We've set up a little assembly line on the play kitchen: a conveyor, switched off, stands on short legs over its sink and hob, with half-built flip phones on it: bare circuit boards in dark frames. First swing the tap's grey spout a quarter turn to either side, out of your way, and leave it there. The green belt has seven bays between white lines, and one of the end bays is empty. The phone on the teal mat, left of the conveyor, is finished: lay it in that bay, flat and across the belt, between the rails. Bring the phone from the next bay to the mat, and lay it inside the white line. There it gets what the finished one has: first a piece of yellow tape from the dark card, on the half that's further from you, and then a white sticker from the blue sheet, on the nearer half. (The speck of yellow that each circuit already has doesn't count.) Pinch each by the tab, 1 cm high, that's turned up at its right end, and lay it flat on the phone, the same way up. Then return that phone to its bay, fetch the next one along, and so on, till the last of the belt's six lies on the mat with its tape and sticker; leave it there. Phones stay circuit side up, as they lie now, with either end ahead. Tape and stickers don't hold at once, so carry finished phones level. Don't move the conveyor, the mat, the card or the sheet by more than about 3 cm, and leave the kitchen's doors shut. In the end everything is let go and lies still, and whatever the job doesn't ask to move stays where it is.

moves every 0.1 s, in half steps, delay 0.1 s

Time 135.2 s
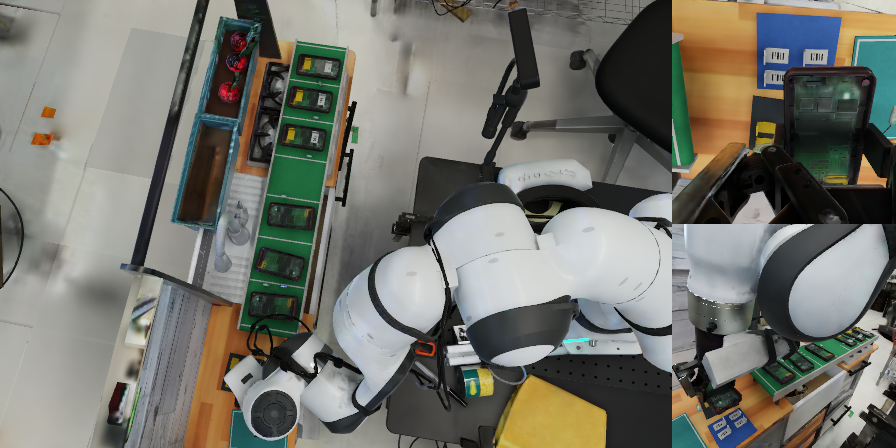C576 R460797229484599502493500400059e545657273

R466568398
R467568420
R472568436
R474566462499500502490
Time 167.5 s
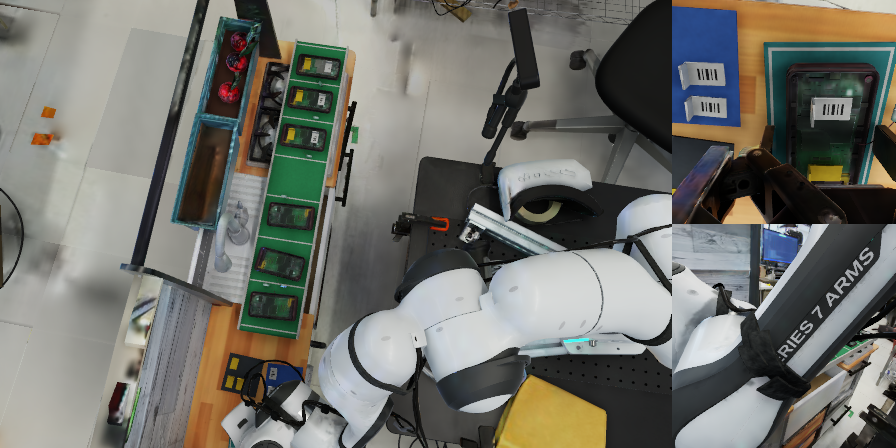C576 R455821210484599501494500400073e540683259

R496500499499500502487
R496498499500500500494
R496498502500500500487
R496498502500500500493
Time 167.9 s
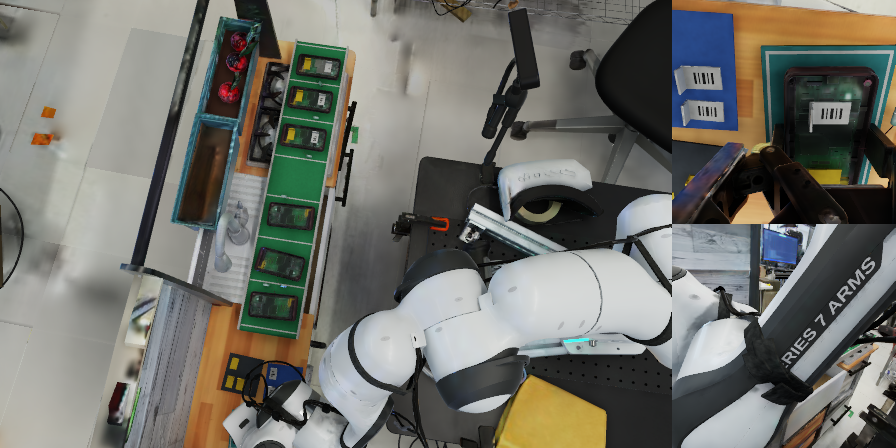C576 R455821210483599501494500400060e540684259

R497496500500500500460
R497496500500500500460
R497492500500500500460
R498488499500500500460
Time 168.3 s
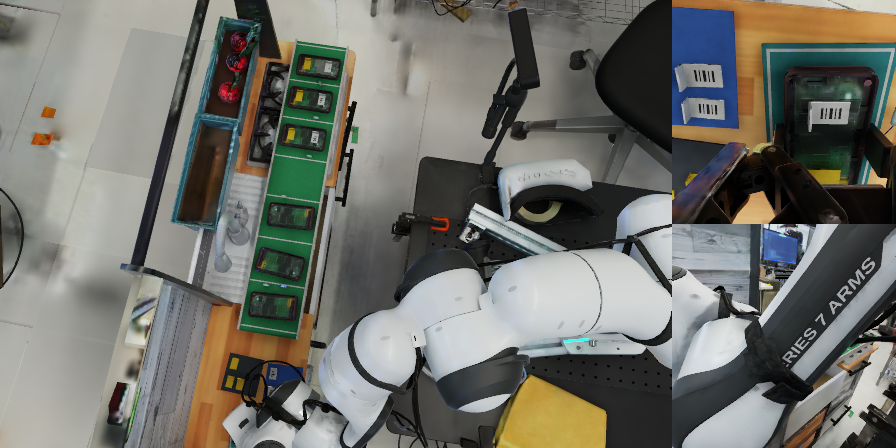C576 R455821210483599501494500400059e540684260

R500474500
R502462501
R504442511
R510426523
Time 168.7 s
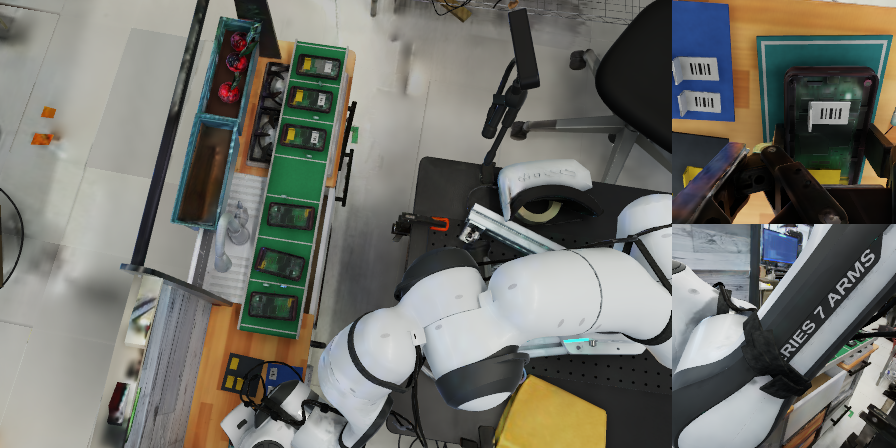C576 R454819209482598500494499400059e540683260

R520414549
R531410573504500495490
R542410605505500494490
R550414627505500494490
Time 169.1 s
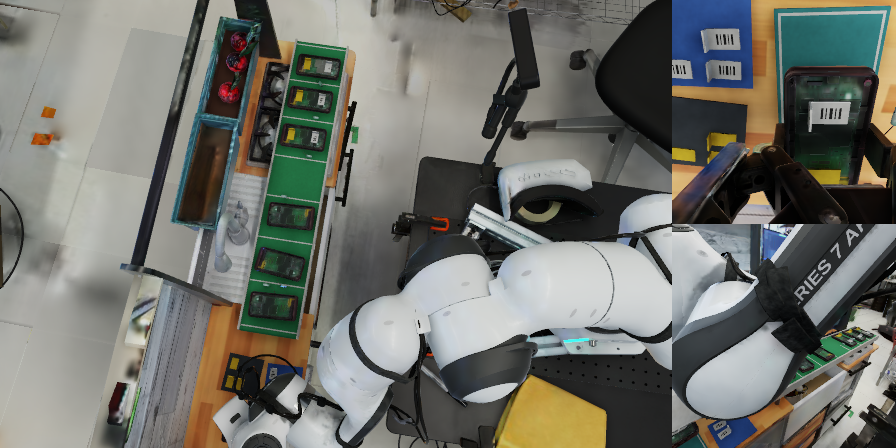C576 R451810214481598500492498400059e541675264

R556420645502498494490
R560424653
R562436660501498496490
R564444664
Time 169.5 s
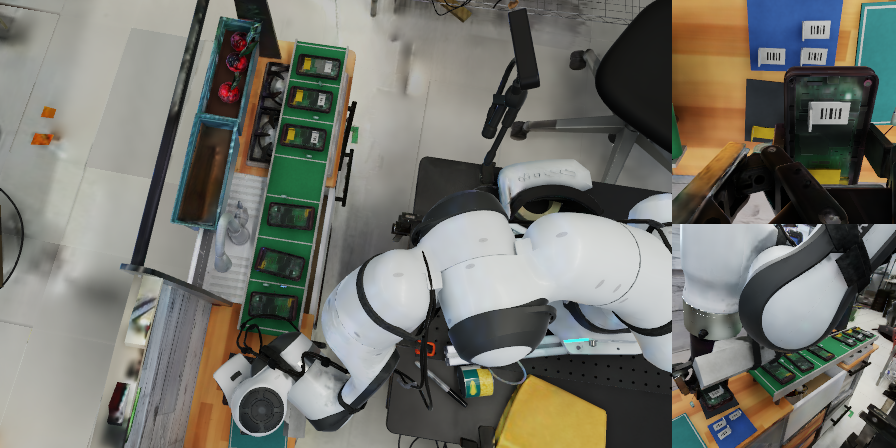C576 R453800235482598501490499401059e543662276

R563458668
R561466670500498497490
R561476674
R558480677500500497490
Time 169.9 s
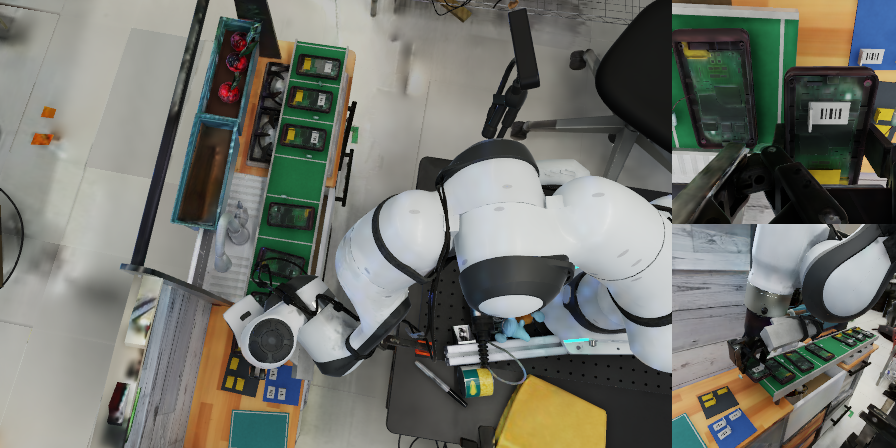C576 R458796261482598502488500401059e548654289

R556482676
R555482675
R552482672500500500490
R552482669
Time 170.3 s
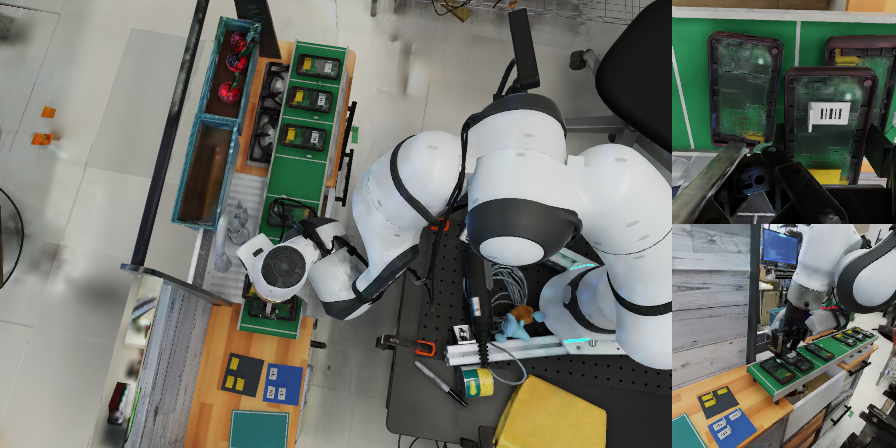C576 R463795290483598502487500401059e554652303

R550484668498500499490
R548484667
R547486666497502498490
R544490666
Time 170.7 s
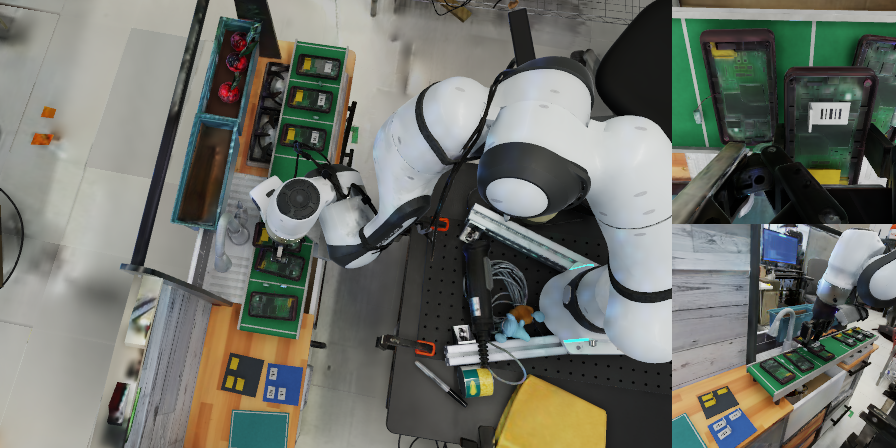C576 R468794319482598503486501401059e561652316

R537498655
R529506643495502496490
R520522613495502496490
R514534588495502496490
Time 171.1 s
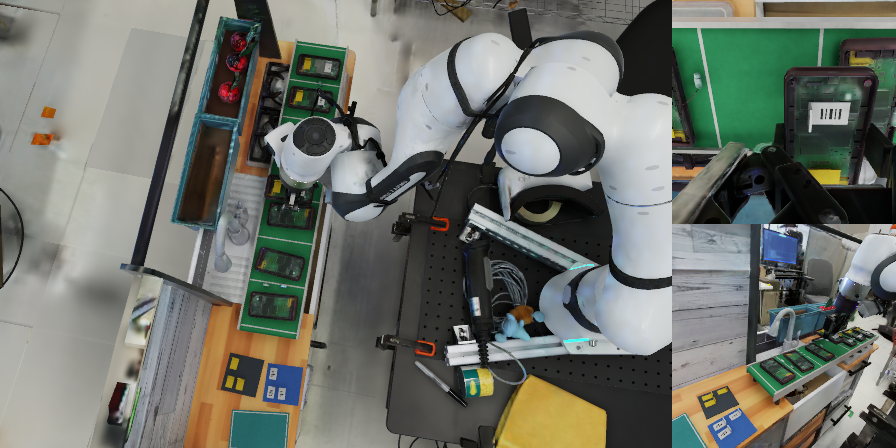C576 R474793346482598505484502401059e569653327

R507546552495500496490
R502552527494500498490
R499550507495498496490
R499548502
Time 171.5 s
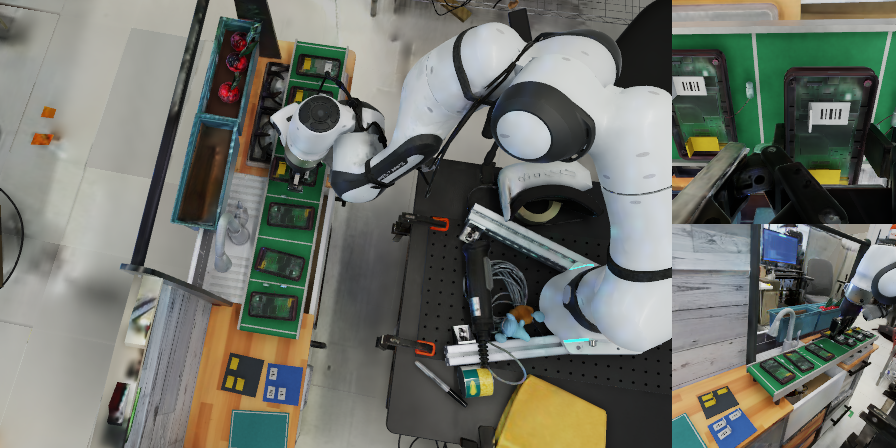C576 R476798356482598504483501402059e571659332

R502542501
R500536503
R500530503
R500524503
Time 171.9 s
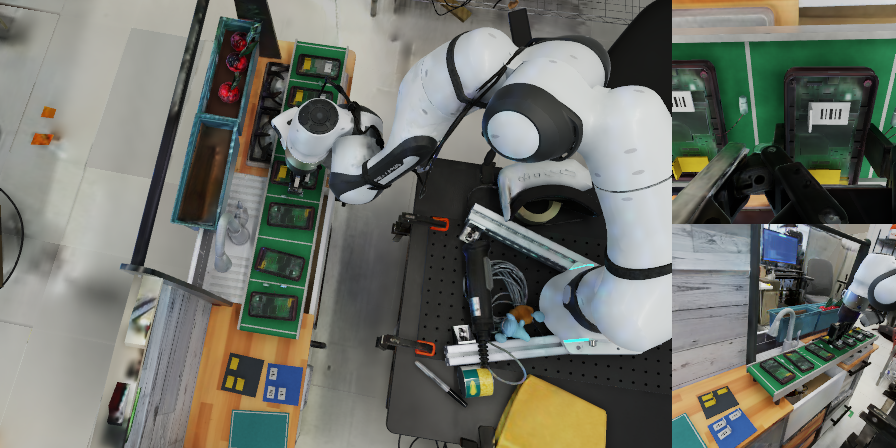C576 R476804355483598502482499402059e570663334

R500518503
R500514503
R500510503
R500508503
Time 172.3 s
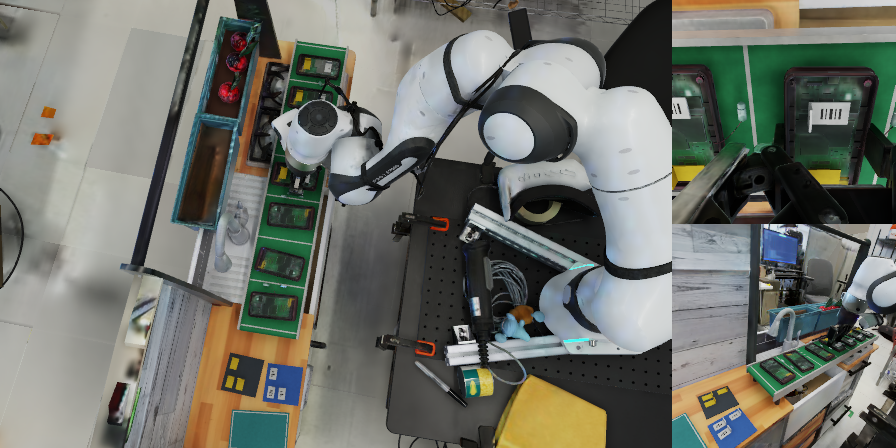C576 R476806355483599502482499402059e569665334

R499508502
R500508500
R500506500
R498504499
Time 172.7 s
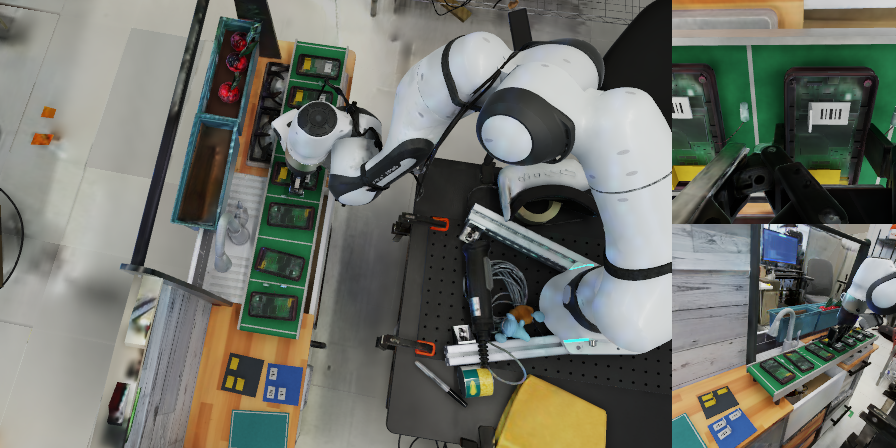C576 R476806356483599503483500401059e568665333

hold
hold
hold
hold
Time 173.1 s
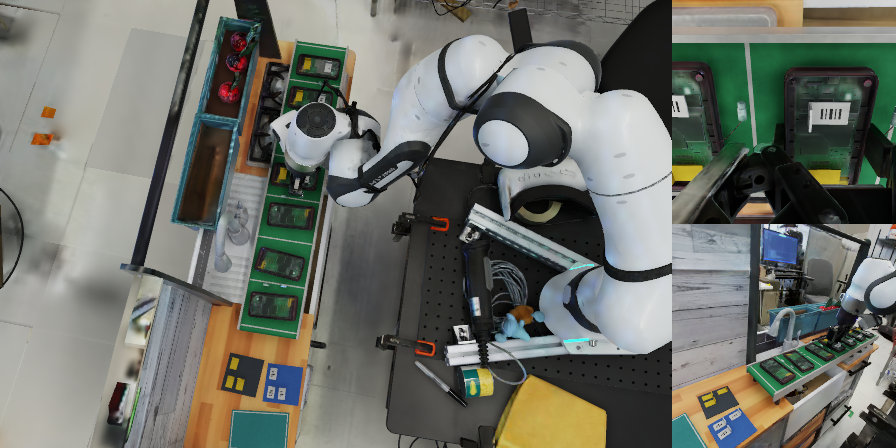C576 R475807356483599503484500401059e567665333

hold
R501500498499502502526
R501500498499502502526
R501500498500500500526
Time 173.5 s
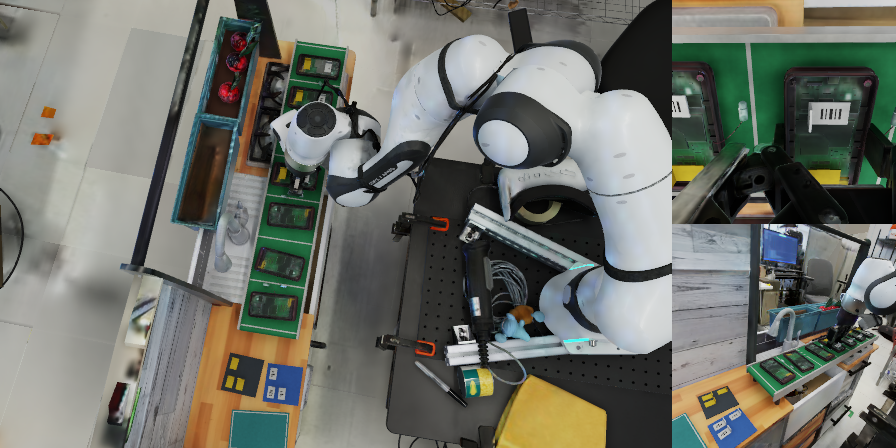C576 R475807356483599503484500401063e567665333

R504500498498500499518
R504494498498500499506
R504486498
R504466498
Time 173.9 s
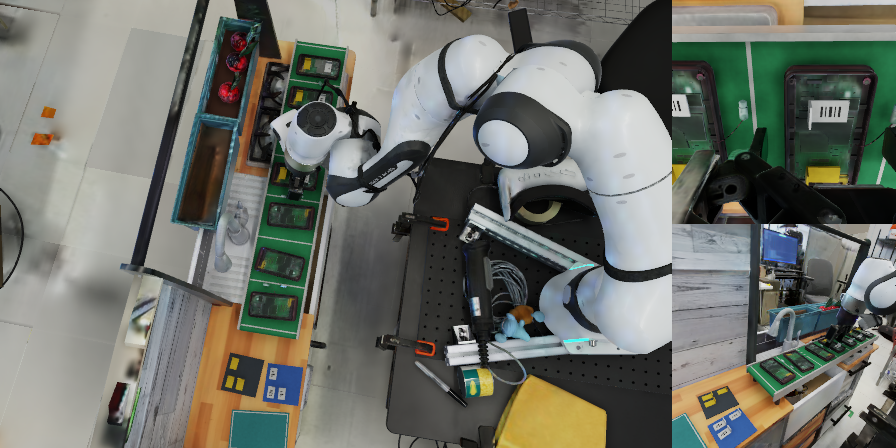C576 R475807356483598503483500401084e567665333

R504446498
R501430486
R504422473
R504436434499494494500
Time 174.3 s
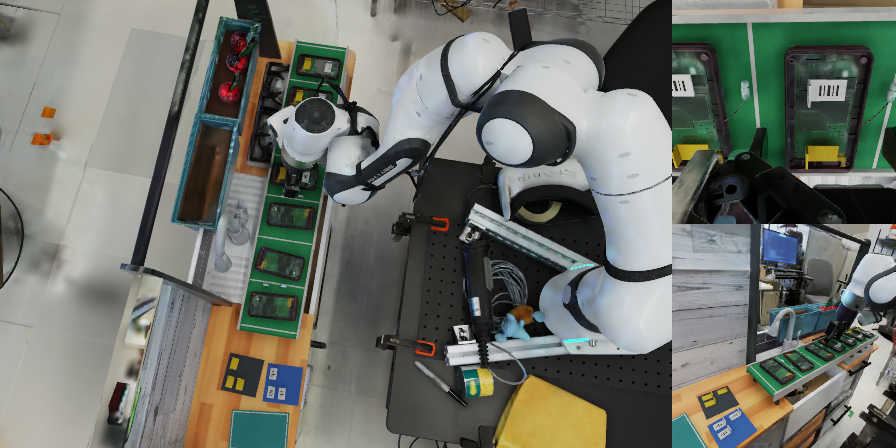C576 R472802356481598503483500401084e568663332

R502450404498492493500
R500478385498492493500
R498498378501494493500
R499512399502498494500
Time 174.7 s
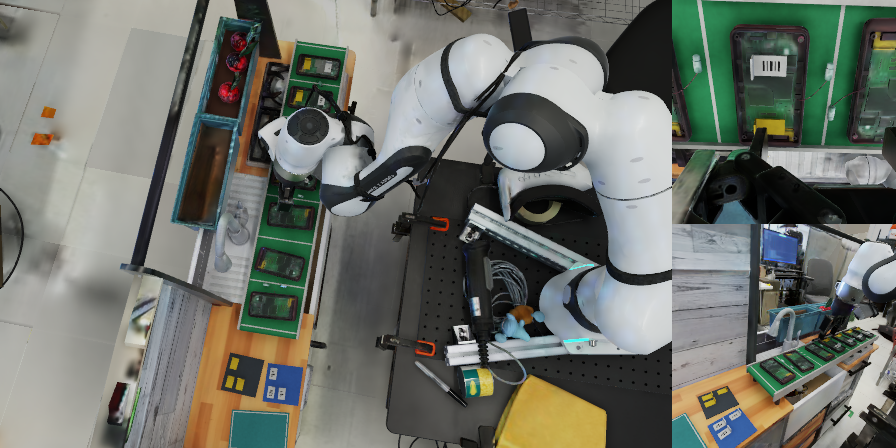C576 R469797344481598500488498401084e567659329

R502520427504500495500
R506516464505500497500
R510514488
R510508500
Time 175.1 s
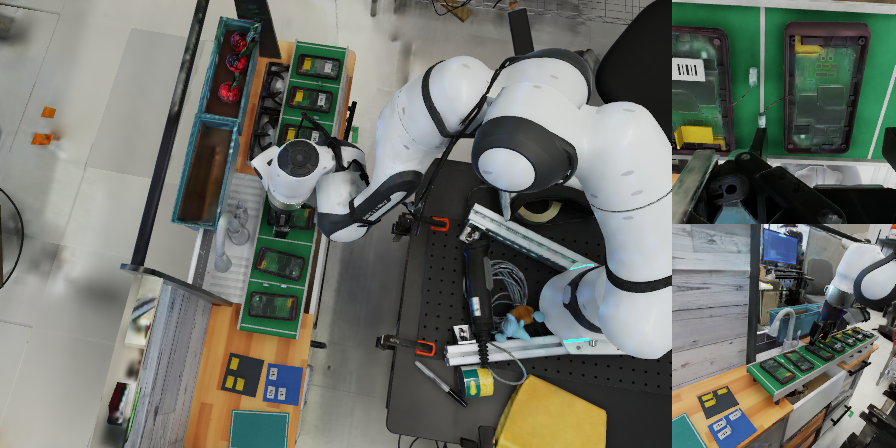C576 R468800332483599500490498401084e562659324

R509506505
R507502503
R506500499
R506500499
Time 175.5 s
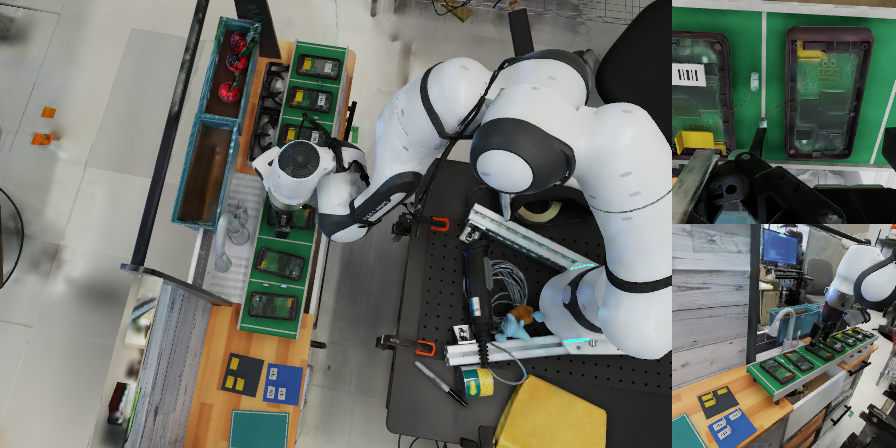C576 R468801332483599500490498401084e562659323

R506500499
R506500499
R504500498
R504500498
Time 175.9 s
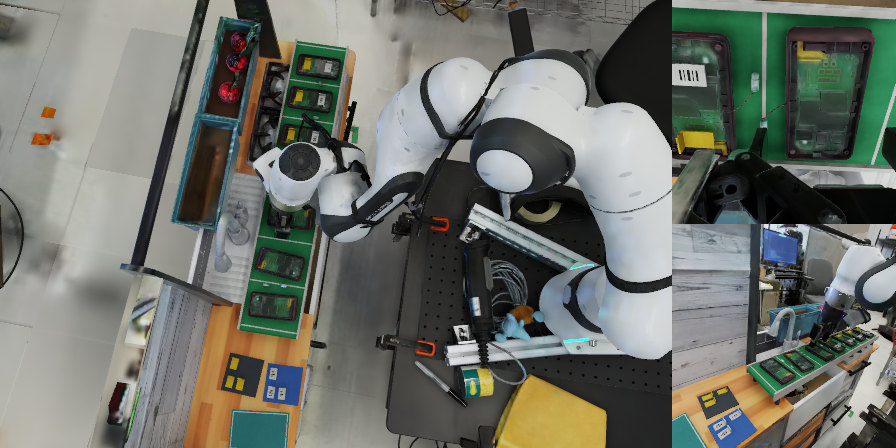C576 R468801332483599501489499401084e562659323

hold
hold
hold
hold
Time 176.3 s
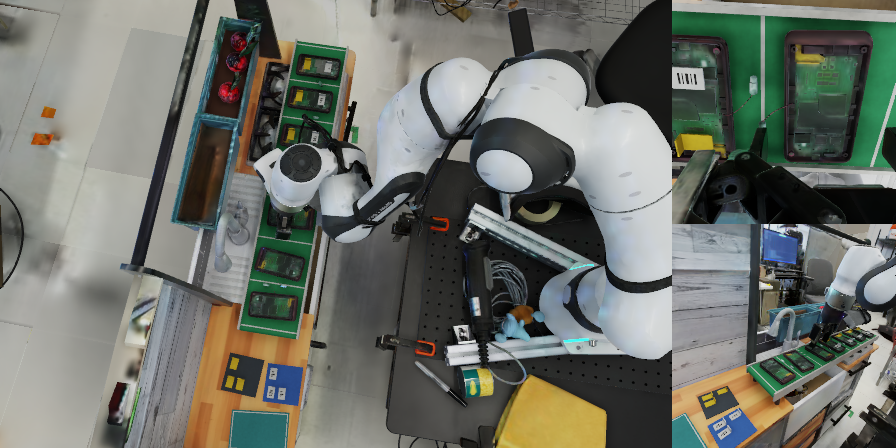C576 R469801332483599501489499401084e562659323

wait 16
R503502500
R506506499
R510514500
R514522498500502500500
R515528497
R515532497
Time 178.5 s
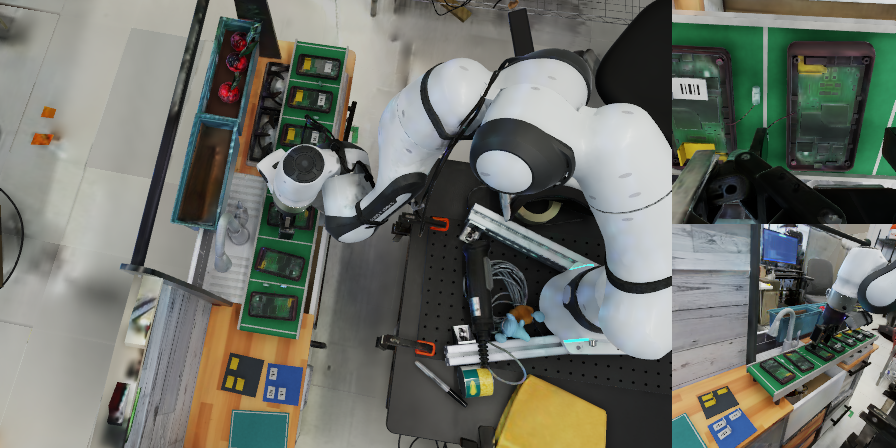C576 R471803332484599502489500401084e562659323

R509530495
R504526495499502502500
R498520496
R494518495
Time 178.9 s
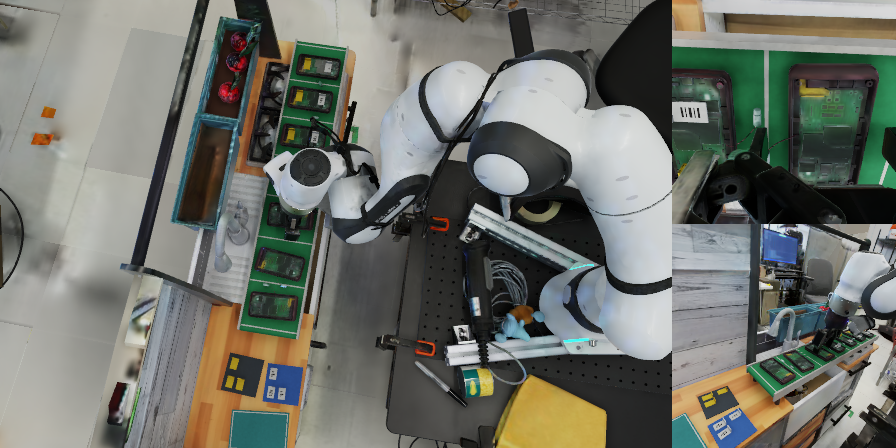C576 R474805332484599502488500401084e561659323

R493514497
R493514497
R493514497499500502490
R493514497499500502490
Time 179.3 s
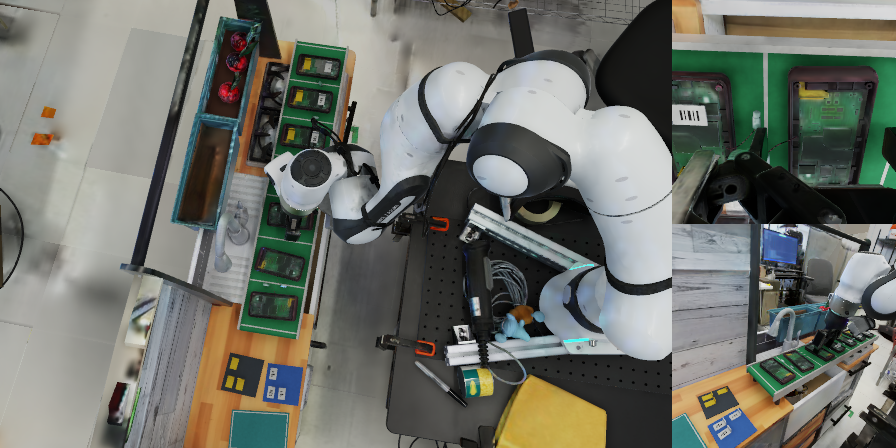C576 R474805332484599503487500401084e561659323

R493512497499500502483
R493510497499500502493
R492508501499500502487
R492504504500500500494
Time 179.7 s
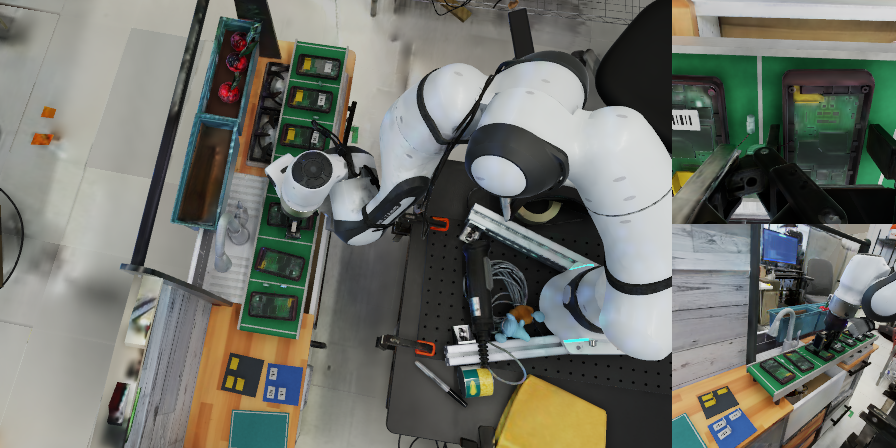C576 R474806331484599502487500401066e561660323

R492500507500500500487
R493498505500500500493
R496498502500500500460
R500498500500500500460
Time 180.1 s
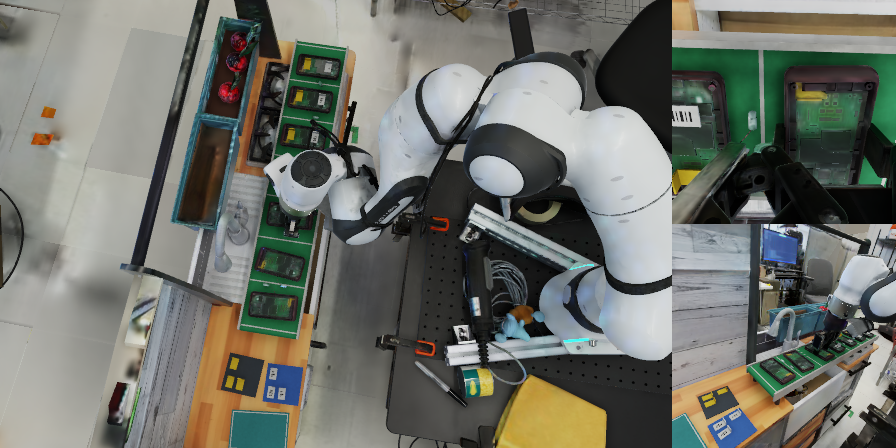C576 R473807332483599502487500401059e561660323

R501494498500500500460
R501488498500500500460
R501474498
R501460498
R502442488
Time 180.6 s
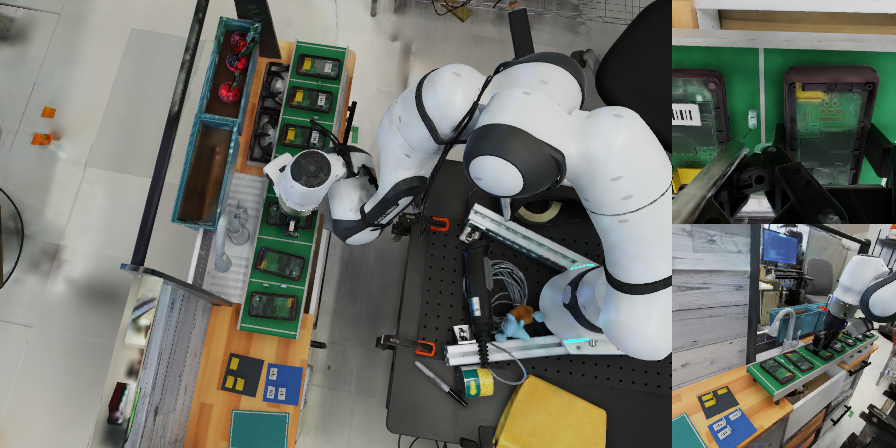C576 R472806331483598502487500401059e561660323

R503426480
R508424452
R515428427499500494490
R516442387498500493490
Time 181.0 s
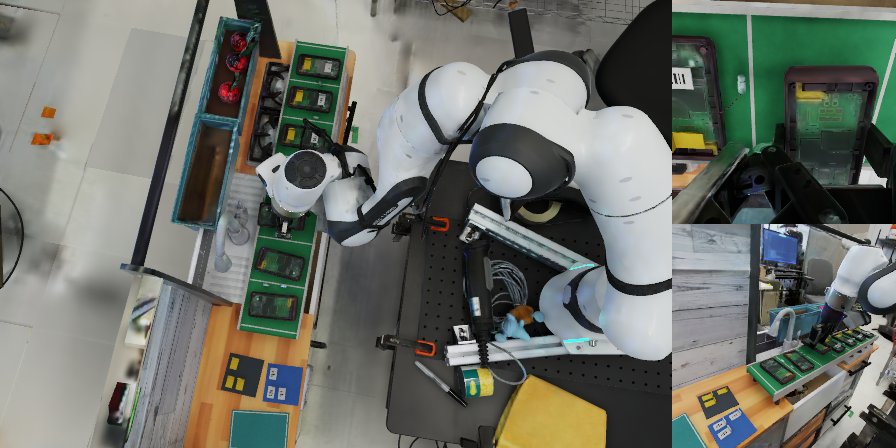C576 R468800328480598502488500401059e561657321

R514456360501500493490
R509468335501498493490
R505476324502498494490
R504480329505498494490
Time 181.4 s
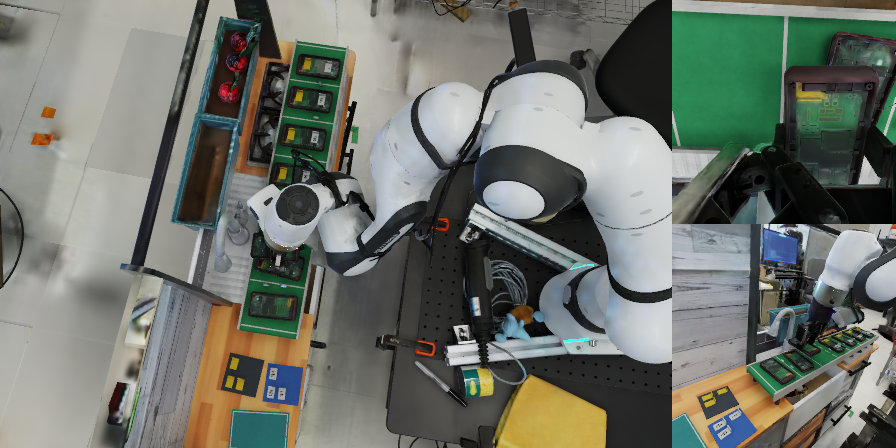C576 R465796306481598499489497401059e558653313

R503482336507500495490
R501482342507500495490
R496480345507500498490
R490480349507500498490
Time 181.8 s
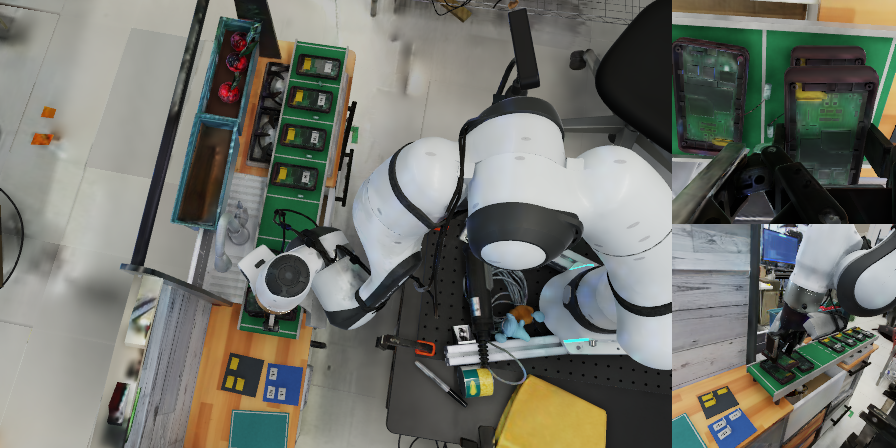C576 R463796276482598498491496400059e552652299

R485484352507500498490
R480494359507498498490
R478504362506500499490
R475522368
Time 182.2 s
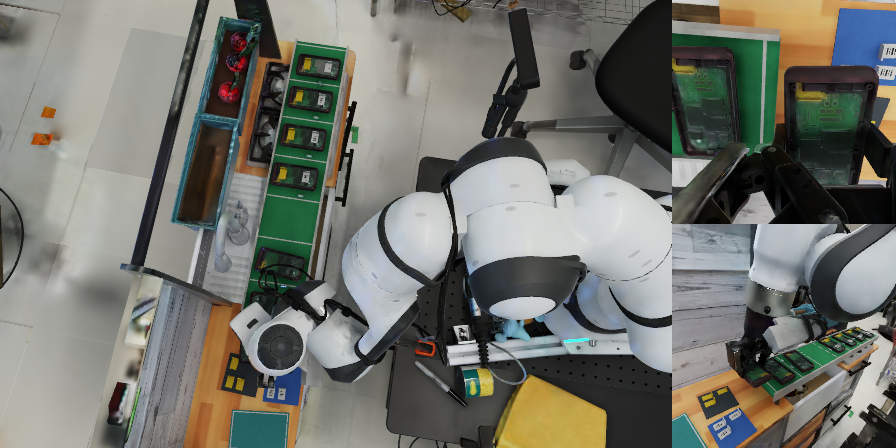C576 R461794250483598499492498400059e549652285

R476538373504500498490
R474550382
R472556385
R473560396
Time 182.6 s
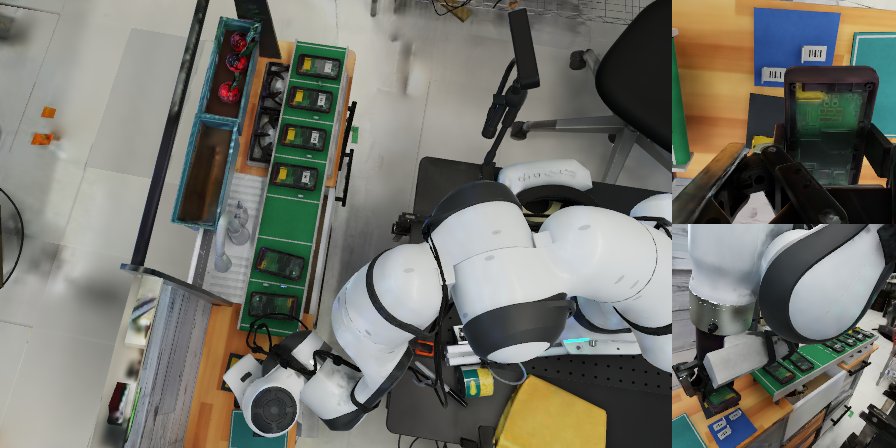C576 R459798229483599500494499400059e545658274

R471560405
R476560424503502500490
R478560441
R482558465
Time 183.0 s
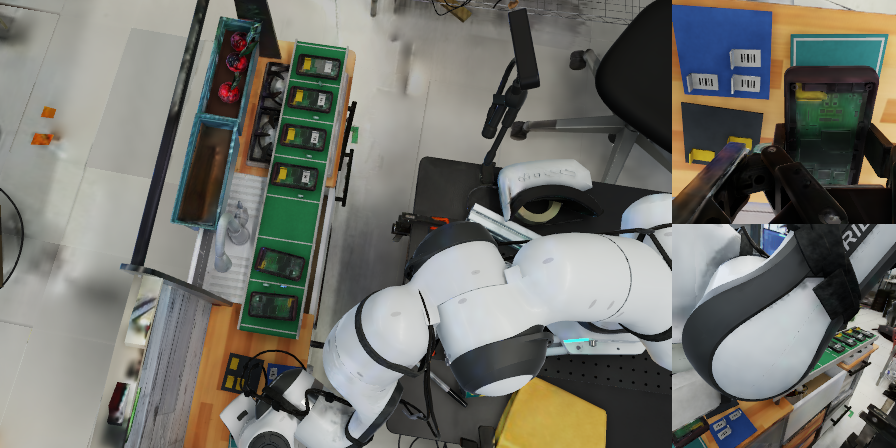C576 R457806213483599500494499400059e542669265

R484554482
R487548494
R489542501
R490532502
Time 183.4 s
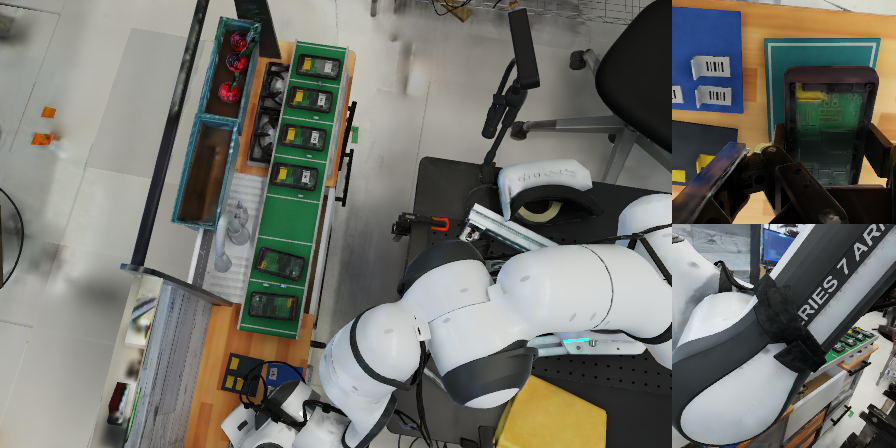C576 R456815210483599501494500400059e540678261

R493526502
R493518499
R493514499
R494508498
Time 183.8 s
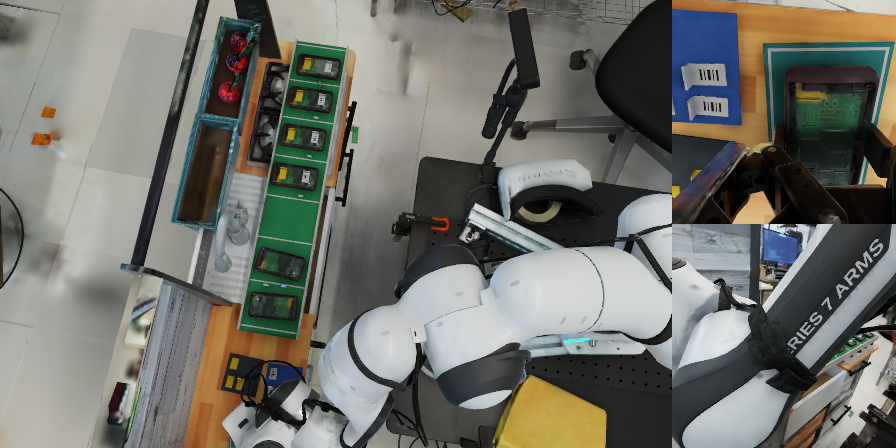C576 R455820210483599501493500400059e540682261

R496506499
R496502499
R494500501
R494498501
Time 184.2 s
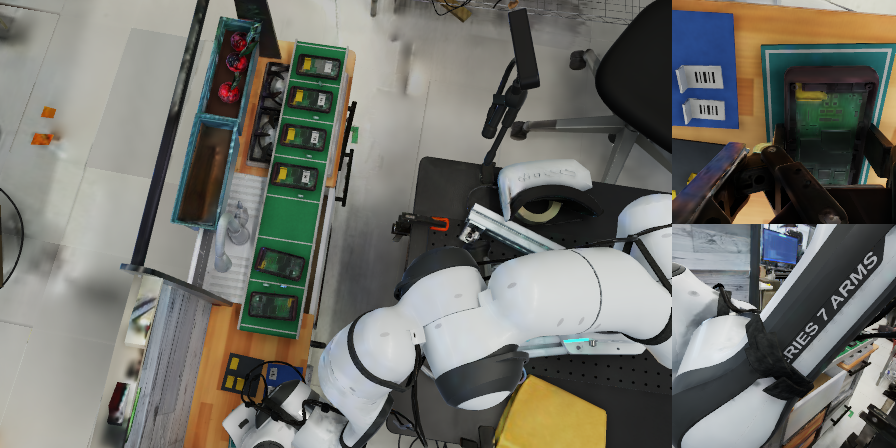C576 R455821210483599501493500400059e540683260

R496498502
hold
hold
hold
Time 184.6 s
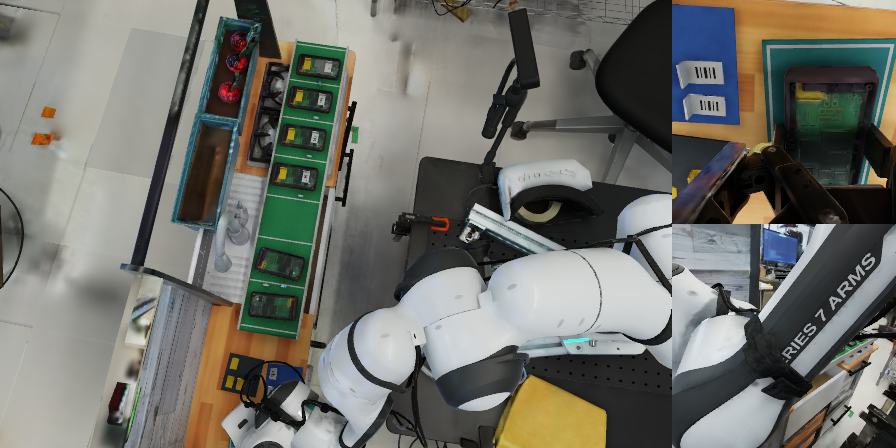C576 R454821210483598502493500400059e540684260

hold
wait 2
R503500500
R504498498
R504498498498498499490
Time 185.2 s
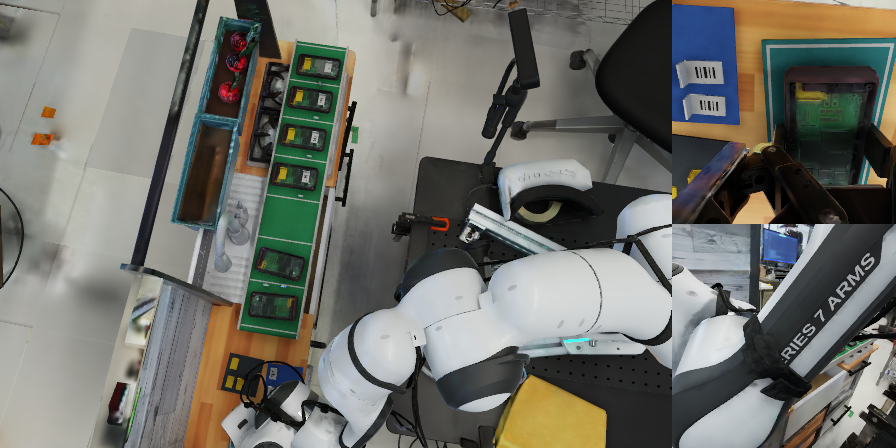C576 R454821210483599502493500400059e540684260

R506498499
R506498499
R506498499
R506498499
R506498499
R506498499
R506498499
R506498499
R506498499
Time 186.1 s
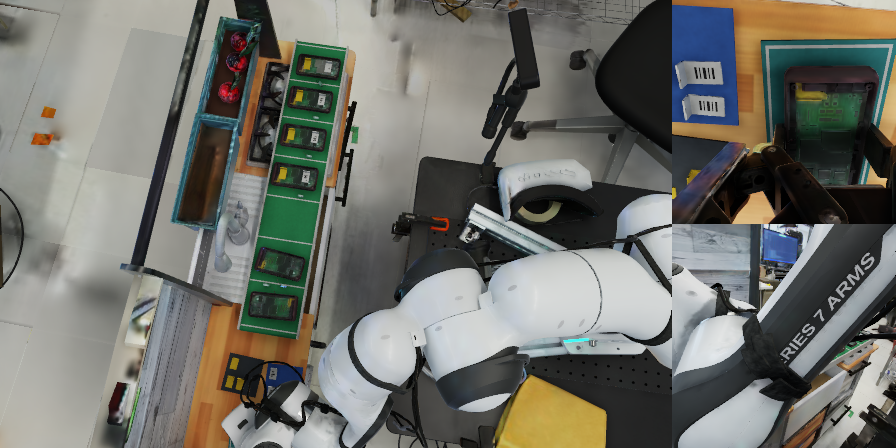C576 R455821210483599501493500400059e540684260

R506496499
R503496500
R502496501
R502494501
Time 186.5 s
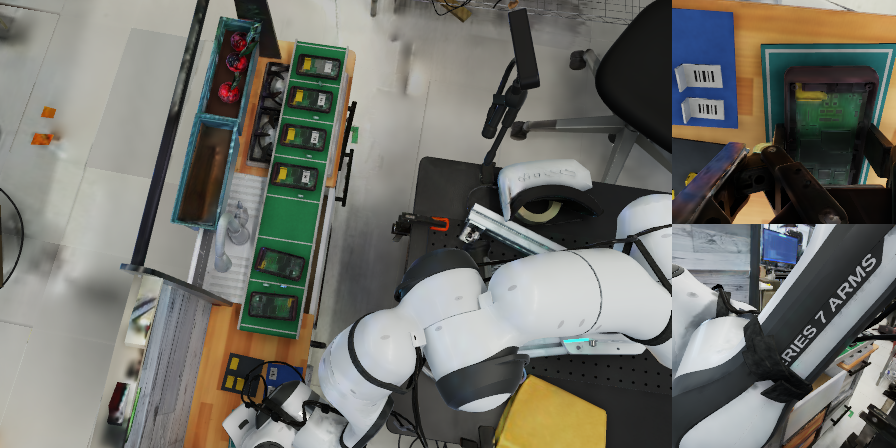C576 R455821210483599501494500400059e540684260

R502494501
R500496503
R500496503
hold
hold
